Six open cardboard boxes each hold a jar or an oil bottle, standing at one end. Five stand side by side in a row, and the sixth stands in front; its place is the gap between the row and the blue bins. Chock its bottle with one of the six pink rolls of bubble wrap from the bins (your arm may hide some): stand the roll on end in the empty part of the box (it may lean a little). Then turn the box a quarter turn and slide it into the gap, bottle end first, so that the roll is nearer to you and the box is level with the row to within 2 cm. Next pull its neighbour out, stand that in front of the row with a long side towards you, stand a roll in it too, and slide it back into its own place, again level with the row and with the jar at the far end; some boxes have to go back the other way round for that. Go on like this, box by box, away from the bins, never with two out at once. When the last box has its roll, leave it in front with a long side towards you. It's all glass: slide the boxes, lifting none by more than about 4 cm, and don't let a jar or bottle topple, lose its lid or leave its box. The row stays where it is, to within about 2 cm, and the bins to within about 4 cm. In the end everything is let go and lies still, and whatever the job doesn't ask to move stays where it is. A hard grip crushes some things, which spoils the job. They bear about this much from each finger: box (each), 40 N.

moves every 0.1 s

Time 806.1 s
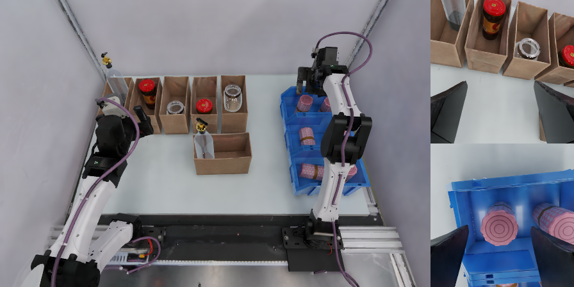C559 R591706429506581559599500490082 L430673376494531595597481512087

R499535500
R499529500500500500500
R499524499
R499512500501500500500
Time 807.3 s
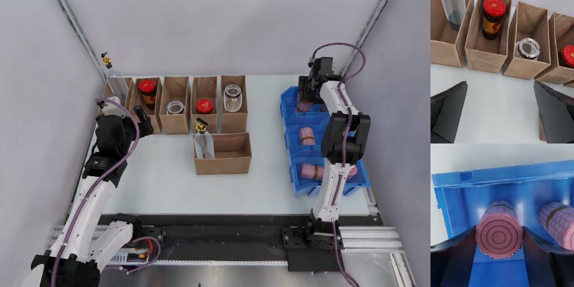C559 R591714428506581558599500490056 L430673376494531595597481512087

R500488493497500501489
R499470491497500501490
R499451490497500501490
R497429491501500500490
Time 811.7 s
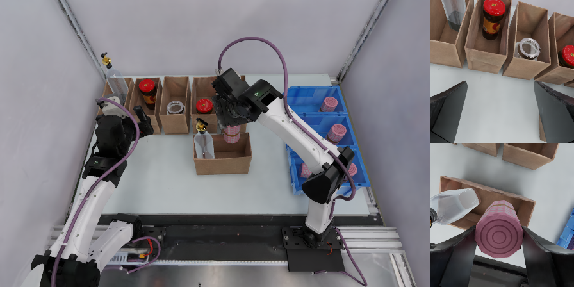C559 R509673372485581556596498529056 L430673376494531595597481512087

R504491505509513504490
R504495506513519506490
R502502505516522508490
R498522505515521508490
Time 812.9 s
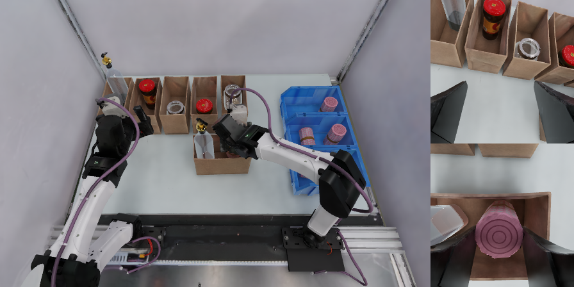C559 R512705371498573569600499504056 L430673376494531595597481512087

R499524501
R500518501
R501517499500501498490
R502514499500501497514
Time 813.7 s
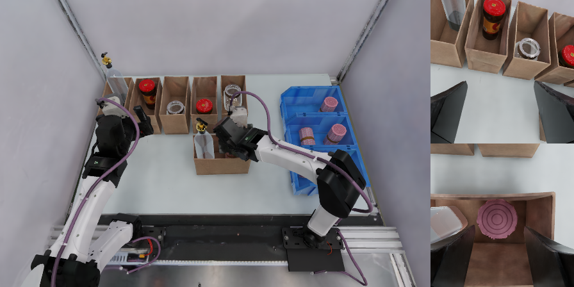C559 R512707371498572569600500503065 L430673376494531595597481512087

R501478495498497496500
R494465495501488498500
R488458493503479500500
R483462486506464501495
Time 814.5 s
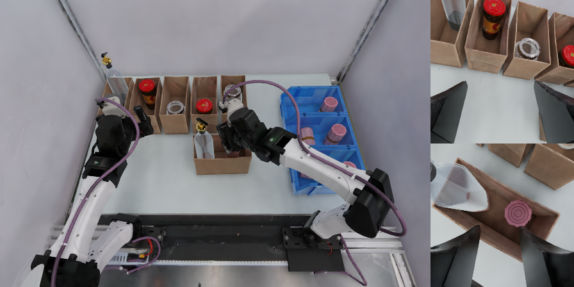C559 R507687363455564562582501558050 L430673376494531595597481512087

R478516471511431500490
R478515472512432502485
R479515470512432504491
R482518474510440505490
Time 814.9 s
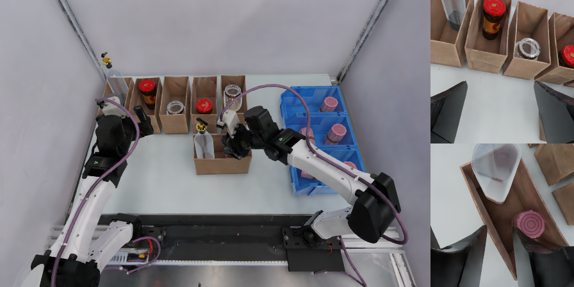C559 R504690358427560533537495593034 L430673376494531595597481512087

R485521477508448504500
R488529483504462502500
R492531488500474500500
R495524490498484500500
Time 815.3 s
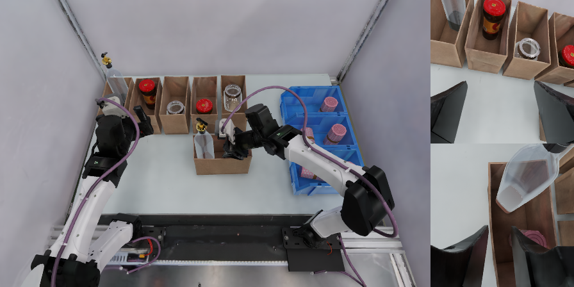C559 R502694355418557512506488599031 L430673376494531595597481512087

R498519492497489500500
R499516492496493500500
R500516492495494500500
R500517493494495499500
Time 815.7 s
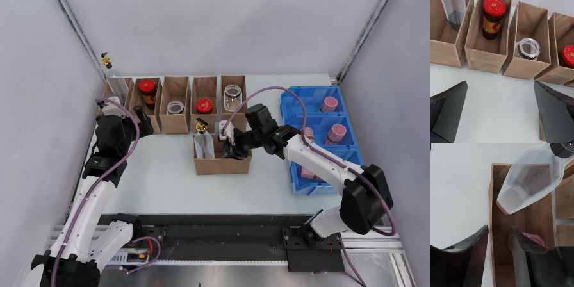C559 R501694355418556509501486599031 L430673376494531595597481512087

R500517493494496499500
R501516493494497499500
R501512494495498499500
R501507496497499500500
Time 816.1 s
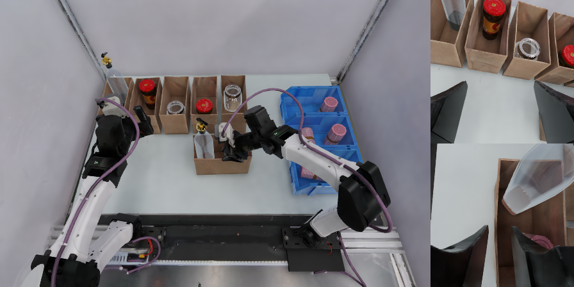C559 R501698354418557504498490600031 L430673376494531595597481512087

R500503498
hold
hold
R500498501
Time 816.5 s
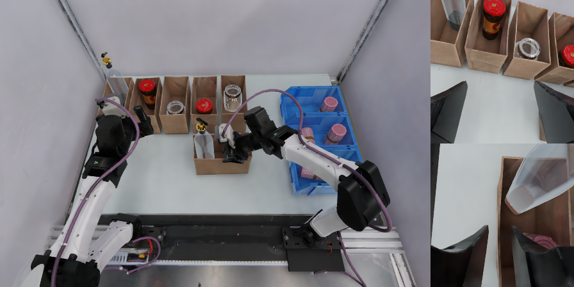C559 R501699353418557503498492600031 L430673376494531595597481512087

R500498501
R500498501
R500498501
R500498501
R500498501
R500498501
R499498501
R500500501
R500502501500500500500
R497510501498501498500
R494516501495501497500
R491527501493501495500
R489535501491501493500
R490526500494500495494
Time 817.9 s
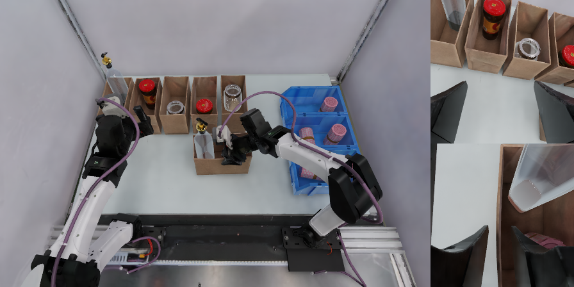C559 R501706353421561499498499600030 L430673376494531595597481512087

R492513499497500497494
R494501500500500499490
R495497501502500500494
R495497501502500500490
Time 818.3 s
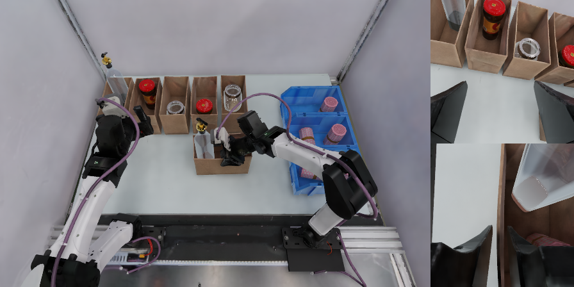C559 R500709353422562498498502600020 L430673376494531595597481512087

R495497501502500500493
R495497501501500500490
R497498501501500500494
R498497502501500500488
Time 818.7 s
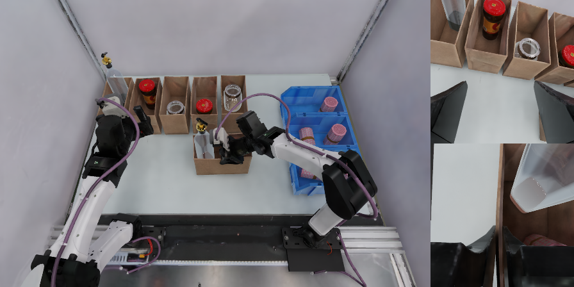C559 R499709353422562499499500600006 L430673376494531595597481512087

R498498499499499500492
R498495499499500500500
R498492500499501500500
R500488504500506501500
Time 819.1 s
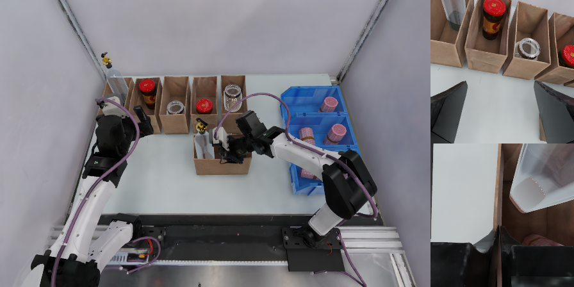C559 R499709353422563499500501600003 L430673376494531595597481512087

R502484508501511502498
R507480513502520504498
R512477517504528504498
R521479522505537505498
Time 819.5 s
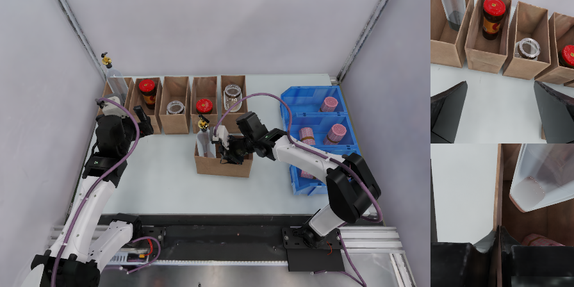C559 R501708353424564508514505599003 L430673376494531595597481512087

R525480527507543505498
R528482529508546505498
R530483531509548505498
R533484531509549504498
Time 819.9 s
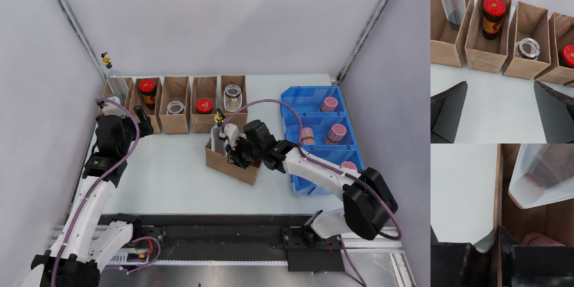C559 R508708354433566534548505587003 L430673376494531595597481512087

R536485532509550504498
R539485532510550503498
R542485532510550502498
R545483534511550502498
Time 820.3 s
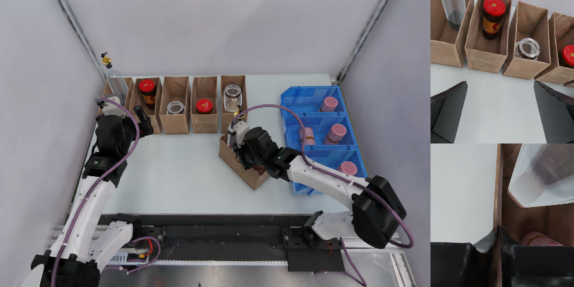C559 R516708358453567557578503562003 L430673376494531595597481512087

R548481536511550502498
R549480539512548502498
R550479541512546501498
R545478543512541501498
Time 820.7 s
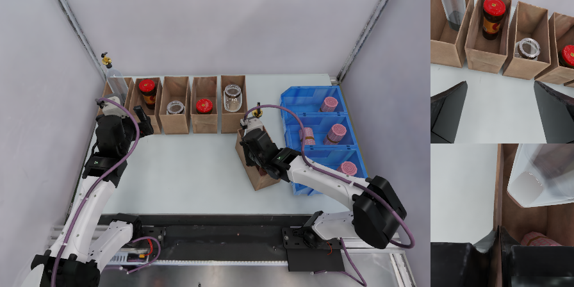C559 R525709363477567570595501530003 L430673376494531595597481512087

R541478544511536501498
R535478540511529500498
R529480534511523499498
R523480526510516498498
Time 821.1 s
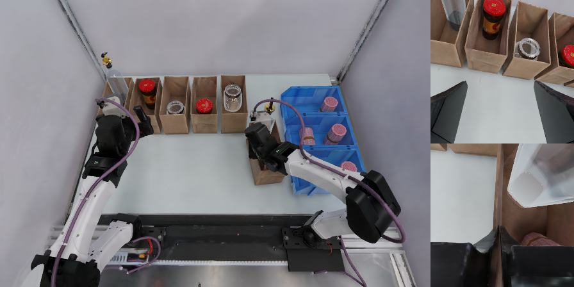C559 R531709369492567574599501510003 L430673376494531595597481512087

R518480522510512498498
R516480520510510498498
R516480520510510498498
R516480520510510498498
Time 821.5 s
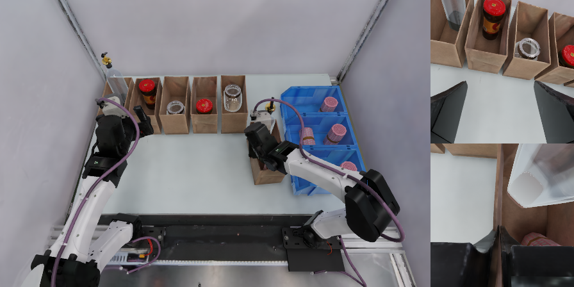C559 R531709370493567574600501509003 L430673376494531595597481512087

R516480520510510498498
R515480518510509498498
R511480516510507499498
R505481513509505499498
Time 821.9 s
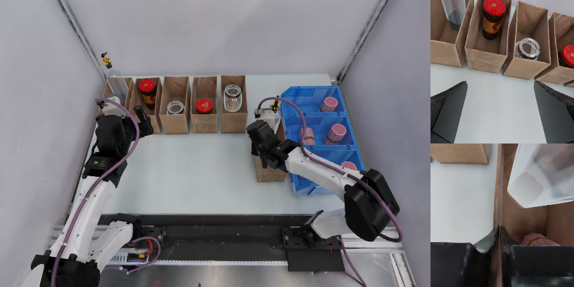C559 R535708372499565576600499502003 L430673376494531595597481512087

R500483510508503500498
R498485508507501501498
R497490505505500501498
R498494502503499501498
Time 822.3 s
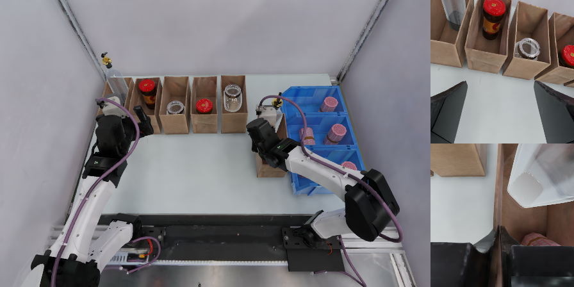C559 R536705375502561579600498499003 L430673376494531595597481512087

R498496500
R499498499
R499498499
R499499498
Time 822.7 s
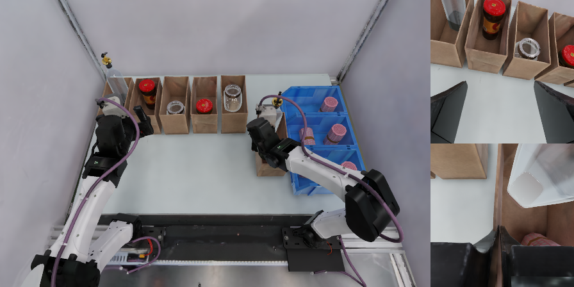C559 R535704376502560580600498499003 L430673376494531595597481512087

R499500498
R499501498
R499502498
R499503498
R499503498
R499503498
R498502502 L499499501
R497501506499498501498 L498497501501499500500
R497499514 L504495508502498500500
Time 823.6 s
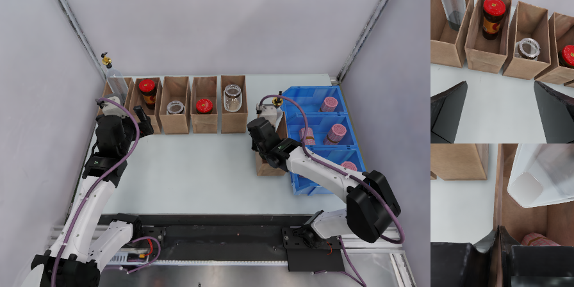C559 R535703376501559581600499500003 L429673376494531595597481512087

R496497522500497502498 L510494514503497501500
R495496536501497502498 L526493529503498501488
R494496547501497502498 L539487540504499501488
R494497557500497502498 L555484554504499501479
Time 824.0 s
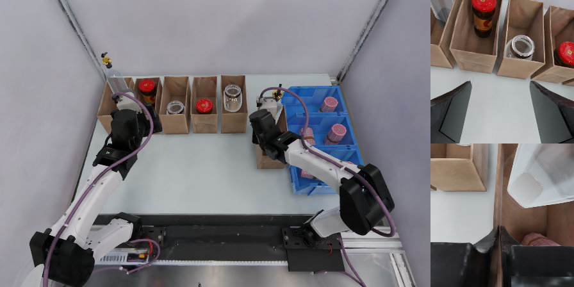C559 R536702384501559581600499500003 L439677383496535593598485510075

R494497562500497502498 L564483562504500501487
R494496566499496502498 L570486564503500501479
R495496569499496502498 L571486565503500501488
R495498569498496502498 L571488564502500501480
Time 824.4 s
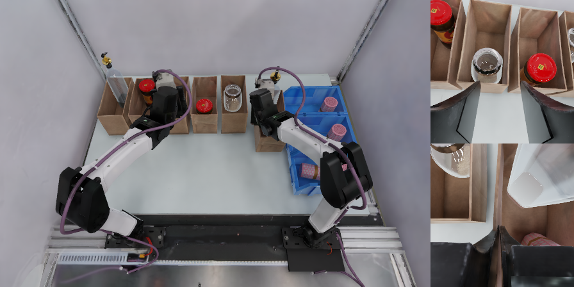C559 R536701404502559581600499499003 L463679402499540592599490505051

R496501567497497501498 L572493563501501502487
R498507559495497501498 L570500560499501503479
R499512553493497500498 L567507556497501504488
R500518540493497500498 L560520549495501505484
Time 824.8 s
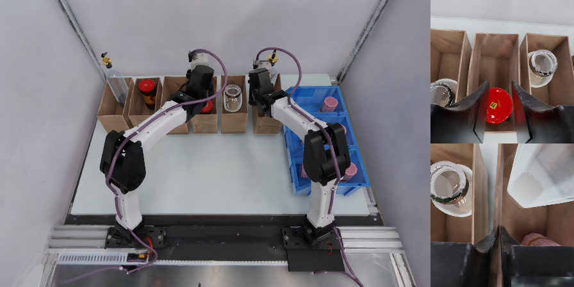C559 R536700424502559581600499498003 L488680423502539592600492501028

R500521532493497501498 L553531542494501505492
R500522519493497501498 L538539530494501505491
R499521513494497501498 L528541521495500504500
R499517507495497502498 L514533510496499504500
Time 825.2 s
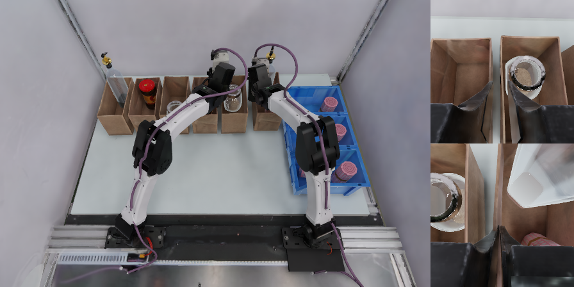C559 R536706430503562578600498498003 L501694434503545589600496499019

R498513505496497502498 L508520506
R498508505497498503498 L503505502
R499506505498498503498 L501495501
R499505505498498503498 L501493501
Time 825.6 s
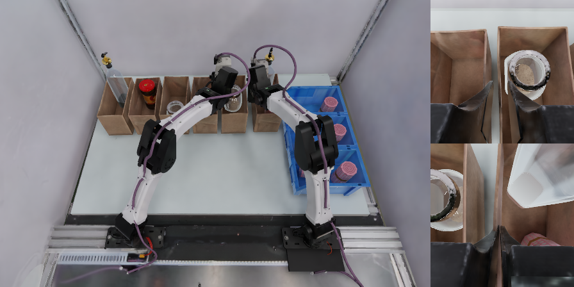C559 R536708430503564577600497499003 L502699434502547588600498499019

R499505505499498503498 L501493501
R500504505499498503514 L501493501
R499504505499498503507 L501493501
R499499503500499503511 L501493501
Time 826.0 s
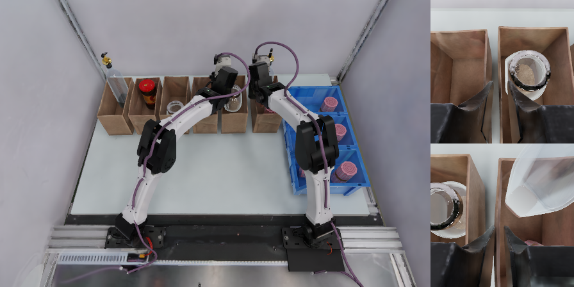C559 R537702434502558581600499498012 L502699434502547588600498499019

R498507492496498502500 L502493501
R498509479493498501500 L502493501
R499498472495498502500 L501494502
R500483466497498503500 L501494502
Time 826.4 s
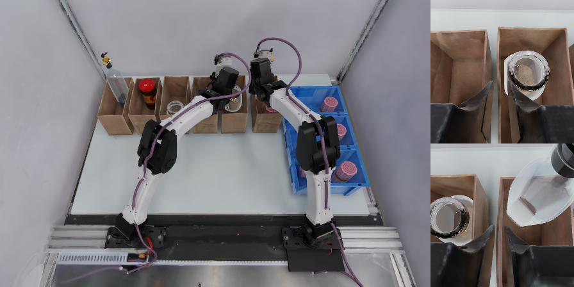C559 R537697435501553585600501498014 L502699434501546589600498500019

R500472461500499504500 L500495502
R505477460498502504500 L500495502
R509491460495505504500 L500496502
R523515456488513504509 L500497501
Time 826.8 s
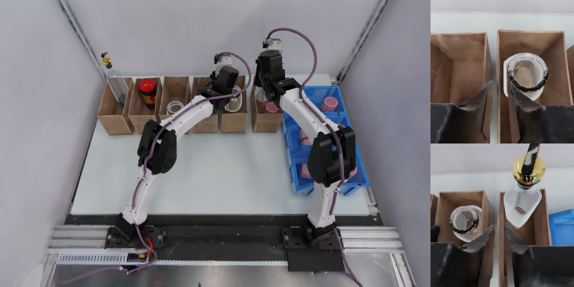C559 R539677430500542591600507496016 L503698435501545589600497500019

R536536453482520505509
R558552444475531506520
R576559436471539508514
R594560431469547509524
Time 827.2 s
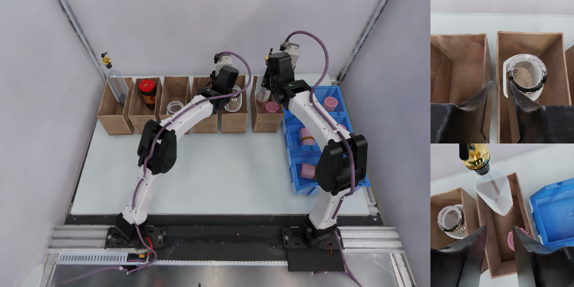C559 R553677421518549585594515471038 L503697435501545589600497500019

R602560425468552510515
R601558423468553511525
R596556421468553512516
R592553423470551513522
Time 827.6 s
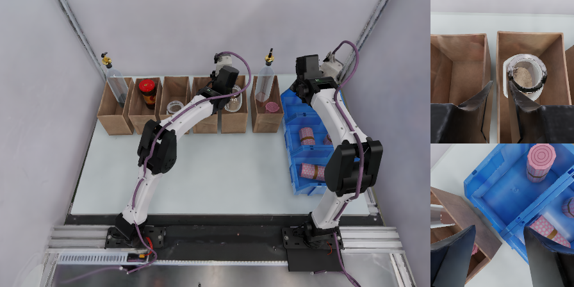C559 R585683408548565560566518427066 L503697435501545589600497500019

R587549428472550513512
R576557435473545512512
R563565440472539511505
R541563448473528510500
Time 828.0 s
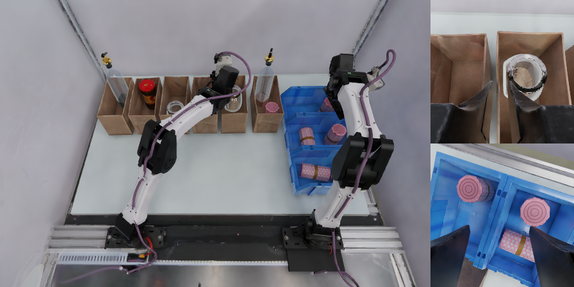C559 R612690399560574530528516405079 L503697435501545589600497500019

R525554455476520508500
R508540463480512506500
R498532467483507505500
R493528469483505505500
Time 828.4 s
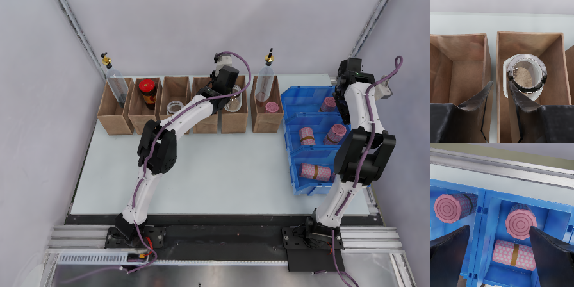C559 R618694396560577520517513402079 L503697435501545589600497500019

R492528469483504504500
R492528470483503504500
R492528470482503504500
R493527470483503504500
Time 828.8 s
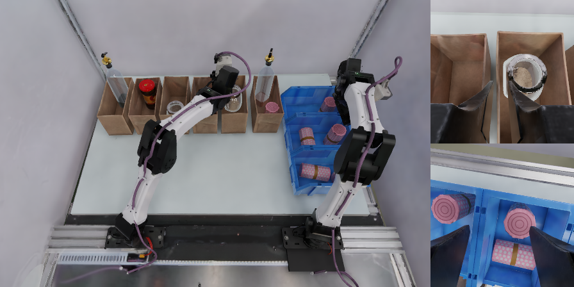C559 R618696395560578518515511402079 L503697435501545589600497500019

R493524472484502504500
R494517475487501503500
R495510479490500502500
R496506485493500501500
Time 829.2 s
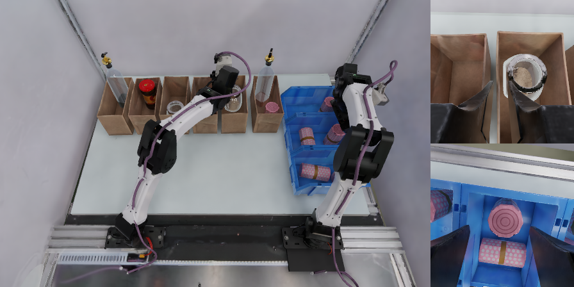C559 R617701390558581509513502401079 L503697435501545589600497500019

R498502491496499501500
R499500496
hold
hold
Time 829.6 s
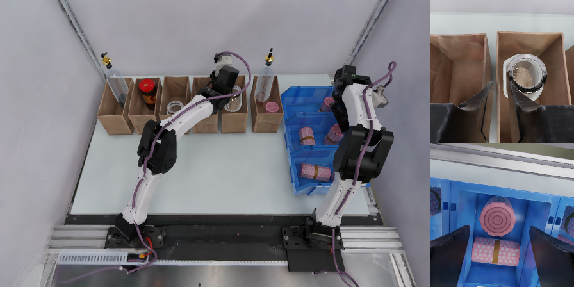C559 R617702388557582506513498401079 L503697435501545589600497500019

R500497502
R500497502
R500497502
R500497502
R500497502
R500497502
R500497502
